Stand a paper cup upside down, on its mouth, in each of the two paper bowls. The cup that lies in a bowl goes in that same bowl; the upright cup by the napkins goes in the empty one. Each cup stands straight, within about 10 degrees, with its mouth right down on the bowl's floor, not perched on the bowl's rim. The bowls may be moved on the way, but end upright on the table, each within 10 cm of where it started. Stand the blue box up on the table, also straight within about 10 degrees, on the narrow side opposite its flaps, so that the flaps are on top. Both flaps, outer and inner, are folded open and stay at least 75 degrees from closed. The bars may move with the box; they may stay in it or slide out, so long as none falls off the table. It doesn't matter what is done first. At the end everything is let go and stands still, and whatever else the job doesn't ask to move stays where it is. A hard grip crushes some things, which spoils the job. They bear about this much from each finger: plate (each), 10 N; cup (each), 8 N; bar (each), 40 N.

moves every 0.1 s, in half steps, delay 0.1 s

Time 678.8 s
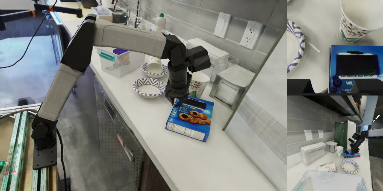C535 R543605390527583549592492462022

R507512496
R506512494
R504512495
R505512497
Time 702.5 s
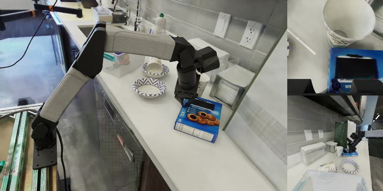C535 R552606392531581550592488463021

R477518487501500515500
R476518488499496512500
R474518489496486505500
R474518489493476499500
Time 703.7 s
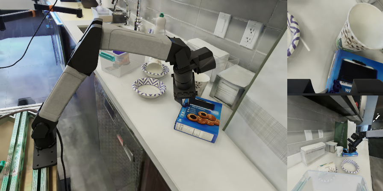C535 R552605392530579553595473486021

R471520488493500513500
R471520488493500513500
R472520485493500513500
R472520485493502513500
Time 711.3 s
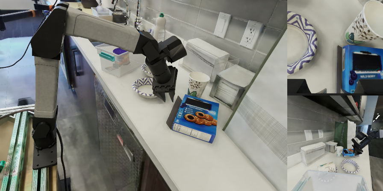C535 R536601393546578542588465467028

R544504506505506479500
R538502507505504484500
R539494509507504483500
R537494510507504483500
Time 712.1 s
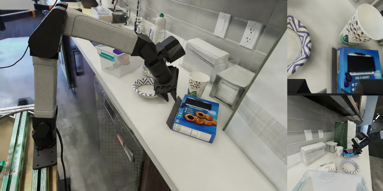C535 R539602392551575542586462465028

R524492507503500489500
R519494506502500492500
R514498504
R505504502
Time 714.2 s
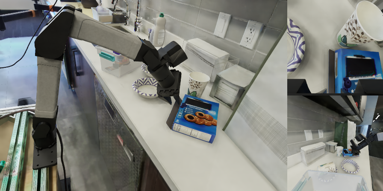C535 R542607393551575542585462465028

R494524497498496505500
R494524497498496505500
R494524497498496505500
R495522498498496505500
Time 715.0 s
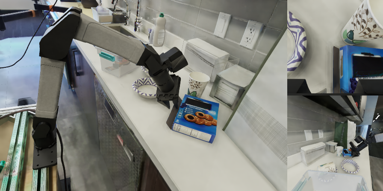C535 R541611393548577541587464465028

R496504497
R497504499
R496504500
R494504501
R494504501
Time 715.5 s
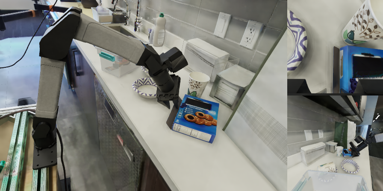C535 R541611393548577541587464467028

R496502502
hold
hold
hold
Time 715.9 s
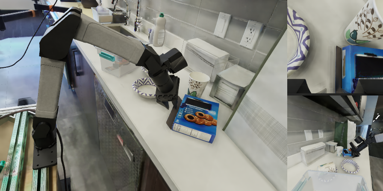C535 R540612393547578542588465467028

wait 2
R508498498
R515498494
R519498492500500500472
R527492490501500497472
R524482494500500496485
R515494494499500498494
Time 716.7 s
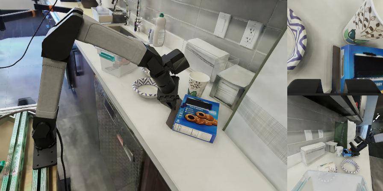C535 R544610392548577542587463467002

R500500496
R497492495
R490484485499500503500
R482476478
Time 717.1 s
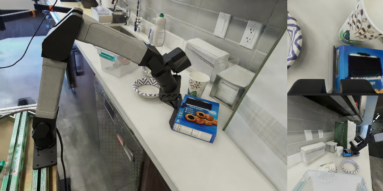C535 R544610392548577542587463468001

R470468468498502501499
R460462458
R447454447497502499500
R445448443497502495500
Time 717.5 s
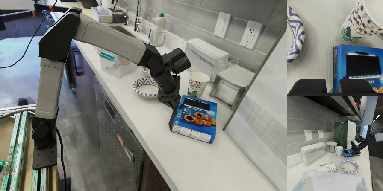C535 R540610388546578542588465468001

R446442440498502492500
R451436442498502488500
R458432446499500485500
R459430447501500484500
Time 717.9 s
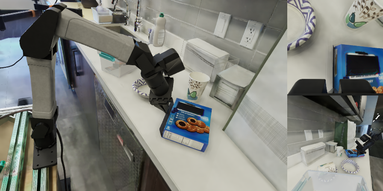C535 R532606379546579541588466467000

R462434454499504485500
R465436460499510485500
R472440472497520486500
R477442478497528486500
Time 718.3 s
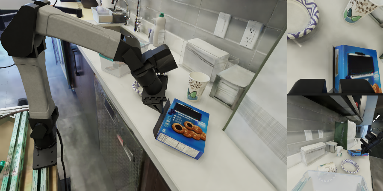C535 R526601373549578540586464465001

R489444483498540488500
R498444488496550488500
R512444496495558487500
R527438499496564484500
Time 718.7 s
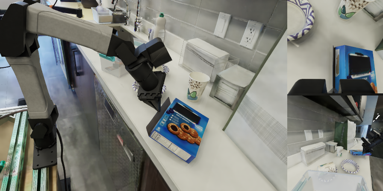C535 R524599373553580530581464454000

R547424495496568480500
R569412493495570478500
R577416484496570480500
R573426480495570482500
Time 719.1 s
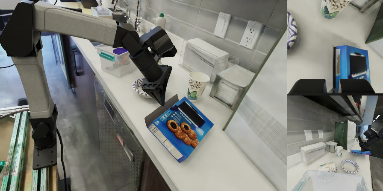C535 R531593376561578513566460436000

R560432468494564485500
R552434461493558488500
R542434451493548488500
R534436441494540489500
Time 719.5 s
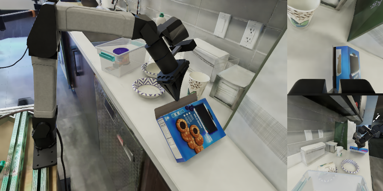C535 R540587374564577497548457424001

R528442433493530490500
R526446421493524490500
R523454415493518490500
R522460418492514493500
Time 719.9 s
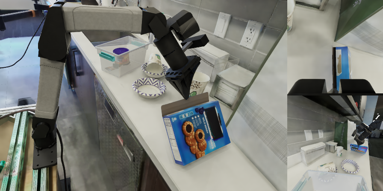C535 R545581366565575490540455420001

R518470441493510495500
R518476452493506495500
R514482459494502497500
R516484458494502497500
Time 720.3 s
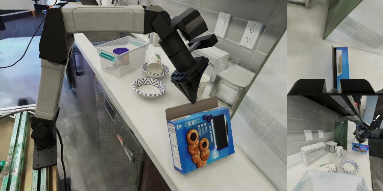C535 R547579359566574487537454420001

R518484457494504497500
R515488460494504497500
R514492466494504497500
R513496468495502498500
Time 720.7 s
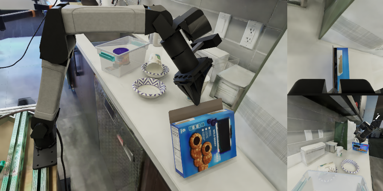C535 R548578355566574487537453420001

R514496466494504497500
R514496466494504497500
R513498468494506497540
R511498474495506498540
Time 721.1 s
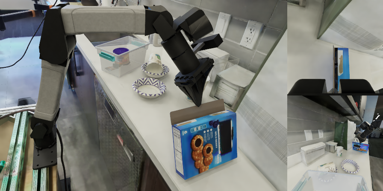C535 R549578353567573487537452421008

R509500479495506498540
R509492486495504496523
R506484490496504493506
R506482490496504493500
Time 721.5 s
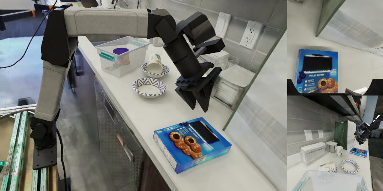C535 R549580352565575486538452421052

R506484490496504493500
R506484490497502495500
R505484493497502495500
R507482496
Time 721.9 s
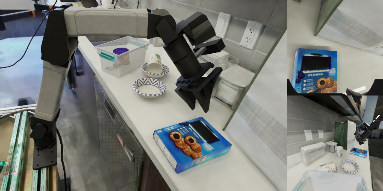C535 R549580351565574484537451421052

R506482499
R507484501
R505490502
R504494503
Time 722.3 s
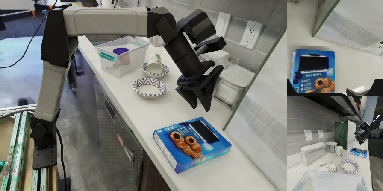C535 R550578350566573483535450421052

R504496503
R502498504
R502498504
R501498502
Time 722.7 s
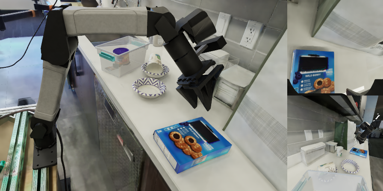C535 R550577350567573483535449421052

hold
hold
hold
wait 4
R499512512503498501477
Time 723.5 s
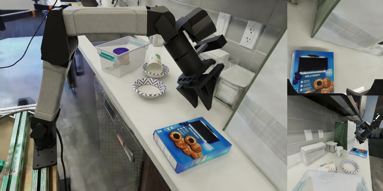C535 R550577350567572483535449421052

R498520522504498500477
R491538543508496498488
R483558561512496498508
R479546559512496498500
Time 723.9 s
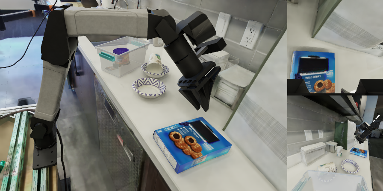C535 R550584353565574484537451421030

R477524564515496490500
R480506565519498481500
R475510568521498480500
R478508561518498483500
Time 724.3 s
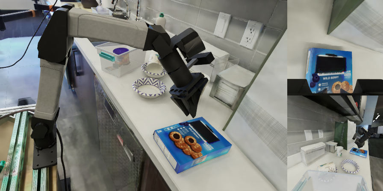C535 R546593361564576488540454421027

R483508557518500486500
R484504547518500486500
R480502543516500487500
R479498538516500487500
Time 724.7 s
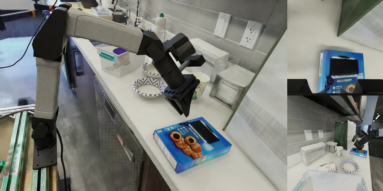C535 R544598367566575492540456419027

R482494534514500488500
R485490531514500488500
R483490527513500491500
R483492527511498492500
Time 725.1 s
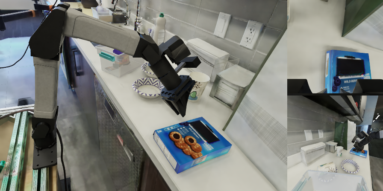C535 R543600369567574493539458418027

R481494528511498492500
R478496527512498493500
R479492525512498493500
R483488520510500493500
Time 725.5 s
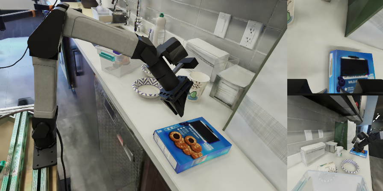C535 R542602371567574495539459418027

R485484519510500493500
R486482516510500493500
R485484515508500494500
R484484513508500494500
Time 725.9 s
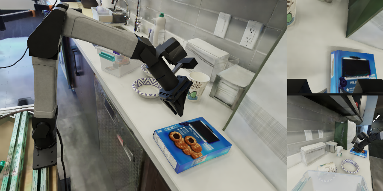C535 R542602372568573495539459418027

R484484513508500494500
R486484512507500496500
R494490510505500497500
R498498505
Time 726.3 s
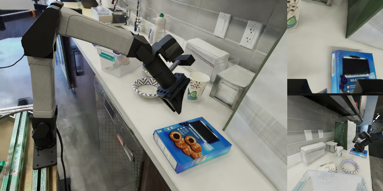C535 R540599373570571497537460416027

R499506503
R498506501
R499506498
R499506498
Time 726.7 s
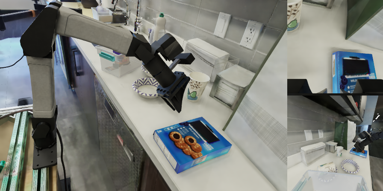C535 R540599374570571498537461416027

R499506498
R499506498
R499506498
R499506498
R499506498
R502506495503498505518
R505508488509500509518
R511510478518500517508
R517512468525502525500
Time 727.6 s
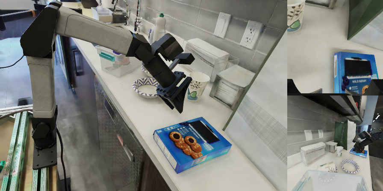C535 R540600374568573502540465415045

R523512463532502531500
R519514467536500533500
R508518480533498532500
R499520489528498531500
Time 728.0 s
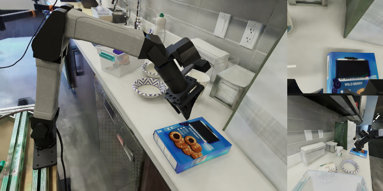C535 R546600366561579511540482410043

R491518500519498524500
R488516504511498517500
R488520499507500512500
R493524495504500507500
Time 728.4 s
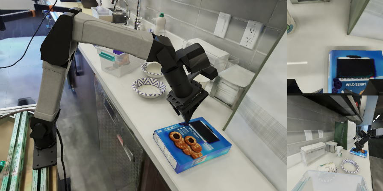C535 R545601367554582518543492410043

R493534490504502507500
R489544488501502506500
R495532487
R504520486
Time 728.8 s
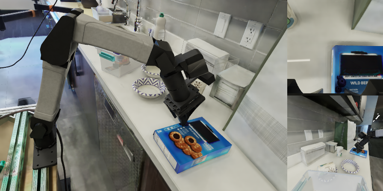C535 R542606367551584519543494410043

R504520486
R504518486
R504518486
R503518485
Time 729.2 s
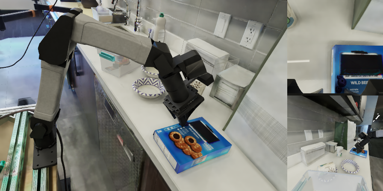C535 R542606367552583519543494410043

R505518484
R506518481501504502490
R507518478499504503490
R507518478499502503485
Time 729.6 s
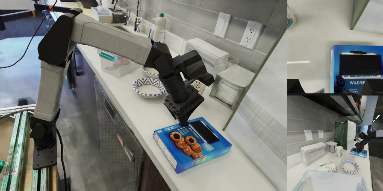C535 R544606365554582519542494409028

R502518487498500505495
R502518487498500505493
R502520490499498507505
R502518490499498507500
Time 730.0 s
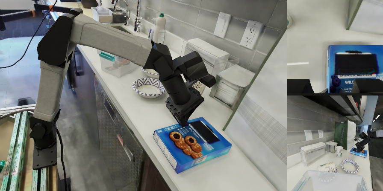C535 R544606365555582519541494409023

R502518490499498507500
R500518491494492506500
R501518493488486504500
R499518494482478500500
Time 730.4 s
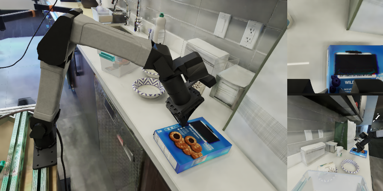C535 R544606364555581520543493410022

R498518496478472501500
R496518497474466498500
R495518496471464497500
R494518497474468498500
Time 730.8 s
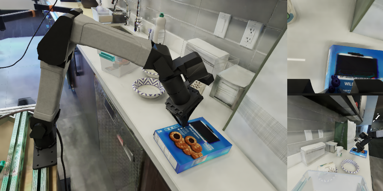C535 R544606364554581521554485417022

R494518497475472500500
R493518495481482503500
R493520495486488503500
R493520495489492506500
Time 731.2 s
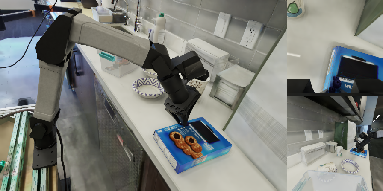C535 R544606365555581521561479424022

R492520493489494506500
R492520493489496506500
R492520493490496507500
R491520496492498506500
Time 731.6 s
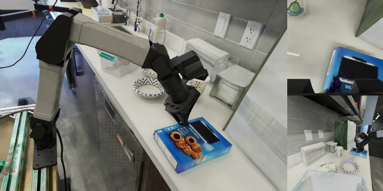C535 R545606365555581521562478425022

R491520496494498506500
R491520496495500507500
R491520496495500507500
R491520496495500507500
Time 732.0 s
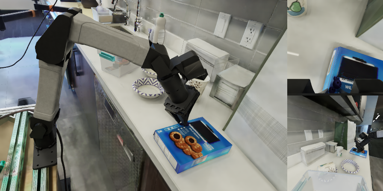C535 R545606365555581521563477426022

R491520496495500507500
R491518496495500507500
R493518495495500507500
R491518496495500507500
R489518497497502506500
R488518499497502506500
R485518506498502508500
R481518512498502508500
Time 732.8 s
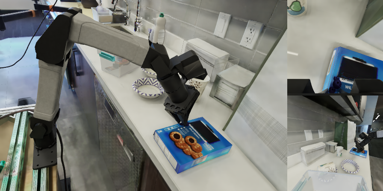C535 R545606365555581520563475426022

R480518513498500508500
R479518516500500509500
R481518512500502509512
R484516508503502510512
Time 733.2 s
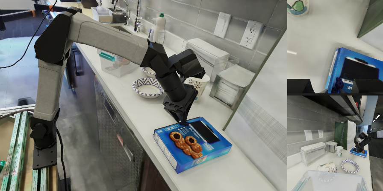C535 R544606367555581519564474428027

R487514505502504508508
R488510499502506508500
R490508498502506508512
R492508498501506506512
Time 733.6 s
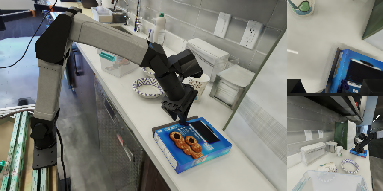C535 R543607369554582520565475429039

R492510498501506506521
R497508499503506505512
R497510499503506505522
R500510500502506504512
